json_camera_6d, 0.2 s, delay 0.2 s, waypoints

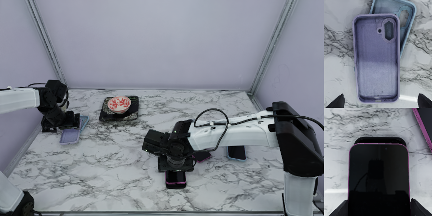R 47 213 668, 2 49 87, 100 -3 -1, 71. L -407 88 768, -9 51 85, 98 -11 17, 89. Camera 645, 1 -76 -65
{"right": {"position": [0.047, 0.213, 0.668], "rotation": [-0.026, -0.871, 0.491, 0.999, -0.033, -0.007], "gripper": 0.071}, "left": {"position": [-0.407, 0.088, 0.768], "rotation": [-0.181, -0.851, 0.494, 0.979, -0.109, 0.171], "gripper": 0.089}}

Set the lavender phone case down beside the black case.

{"right": {"position": [0.049, 0.212, 0.668], "rotation": [-0.027, -0.873, 0.486, 1.000, -0.031, 0.000], "gripper": 0.061}, "left": {"position": [-0.405, 0.082, 0.769], "rotation": [-0.177, -0.859, 0.480, 0.980, -0.111, 0.163], "gripper": 0.090}}
